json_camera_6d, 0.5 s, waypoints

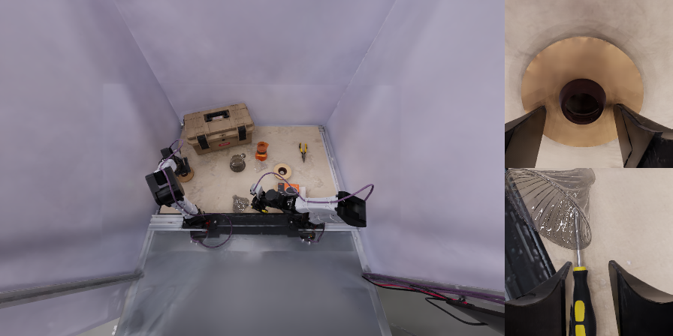R 6 190 909, -80 -4 60, 41 -76 49, 35. L -454 33 1038, -16 8 98, 94 -29 17, 66. Camera 961, 1 -48 -88
{"right": {"position": [0.006, 0.190, 0.909], "rotation": [-0.439, -0.643, -0.627, 0.414, -0.765, 0.494], "gripper": 0.035}, "left": {"position": [-0.454, 0.033, 1.038], "rotation": [-0.299, -0.954, 0.033, 0.942, -0.289, 0.173], "gripper": 0.066}}

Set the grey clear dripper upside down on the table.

{"right": {"position": [-0.028, 0.180, 0.919], "rotation": [-0.427, -0.635, -0.643, 0.405, -0.771, 0.493], "gripper": 0.034}, "left": {"position": [-0.454, 0.019, 1.016], "rotation": [-0.296, -0.955, 0.020, 0.943, -0.289, 0.164], "gripper": 0.069}}
